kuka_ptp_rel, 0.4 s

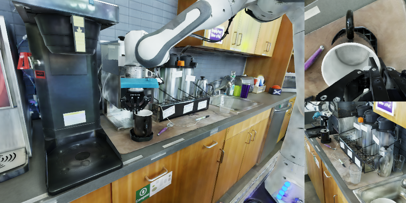R joints 9 16 24 -114 -8 128 64, 505 311 258, -1 -1 -100, 45 89 -1, 7. Camera -17 631 504, 75 -60 -27, -61 -79 5

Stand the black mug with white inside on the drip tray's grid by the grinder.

PTP_REL {A1 0.26, A2 0.07, A3 -0.23, A4 0.07, A5 0.04, A6 0.06, A7 -0.01}
GRIP(0.3)
